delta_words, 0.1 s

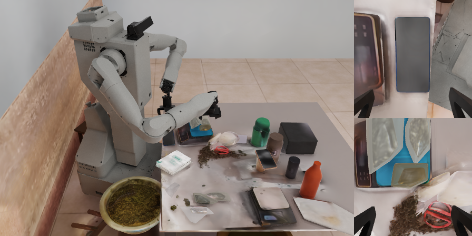R 193 1122 1639, -3 91 41, 100 -1 9, 89. L -61 1211 1752, 3 94 -34, -100 0 -8, 88. Camera 1334, 0 56 83, 100 0 0

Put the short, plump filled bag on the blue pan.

R left 3 up 8 near 1 ccw 1 tipleft 1 open 1 L open 2
